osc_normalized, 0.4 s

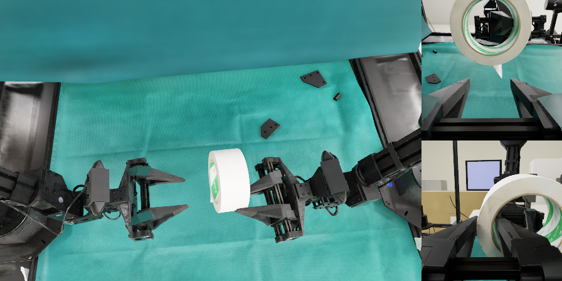R -55 -25 208, -12 92 37, 99 13 0, 19. L -16 85 163, 6 -100 -1, -100 -6 0, 46. Camera -195 28 780, 42 -1 -91, -8 -100 -2

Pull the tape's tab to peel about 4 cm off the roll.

[0.000, 0.000, 0.004, 0.000, 0.000, 0.000, 1.00, 0.000, 0.001, -0.004, 0.000, 0.000, 0.000, -0.35]
